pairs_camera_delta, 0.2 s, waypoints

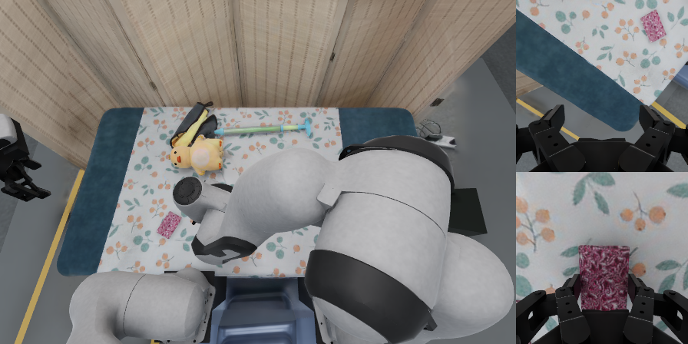R -157 168 829, 1 39 92, 89 41 -18, 52. L -547 21 590, 1 39 92, 56 76 -33, 85. Camera 873, -1 -39 -92

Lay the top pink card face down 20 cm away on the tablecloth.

R: position x=+12 y=+1 z=-1 rotation rx=+0.1 ry=+0.0 rz=+0.0 grip=-27 | L: position x=+0 y=+0 z=+0 rotation rx=+0.0 ry=-0.1 rz=+0.0
